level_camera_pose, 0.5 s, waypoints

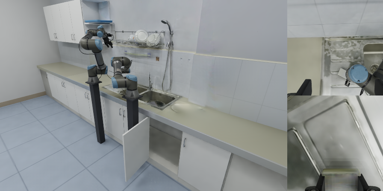R -398 845 2360, 0 100 0, -92 0 -39, 48. L -484 259 2377, 32 88 36, 75 0 -67, 87. Camera 1600, 0 39 92, 100 0 0
R401711840500600500408500461048 L379565844532588536575500433087

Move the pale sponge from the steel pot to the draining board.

R401713840500600500408500461008
